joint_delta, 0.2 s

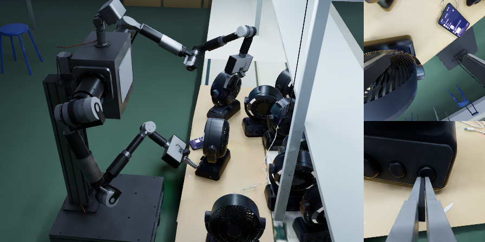R joints 107 -87 -141 -107 -28 86 54, 412 -117 37, 79 -9 -61, -11 -99 0, 0. L joints -150 -88 121 -71 -52 131 -7, 566 274 270, -27 -10 -96, -59 -77 25, 82. Camera 501 -1561 1284, -8 82 -56, 99 10 0

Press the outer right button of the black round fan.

R504501503508502494503501 L503502500497501499500499
